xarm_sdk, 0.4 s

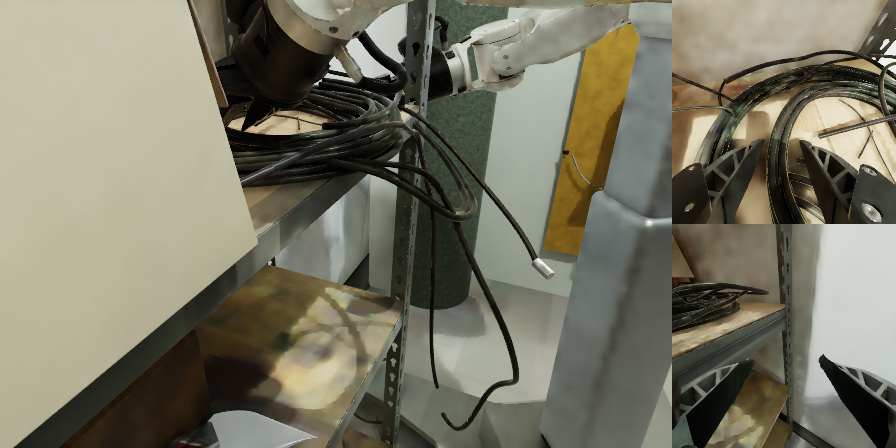R 362 -230 -34, 96 1 -29, -1 -100 -4, 78. L 535 80 24, 50 -50 -70, -71 -70 0, 43. Camera 471 585 170, -8 -88 -46, -100 9 -1
right.set_servo_cartesian([362.0, -230.0, -33.5, -172.1, -73.1, -7.9])
right.set_gripper_position(850)
left.set_servo_cartesian([535.2, 79.8, 23.8, -179.7, -45.2, -45.5])
left.set_gripper_position(472)

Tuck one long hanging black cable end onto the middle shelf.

left.set_servo_cartesian([524.6, 87.4, 37.5, -180.1, -44.9, -45.2])
left.set_gripper_position(505)
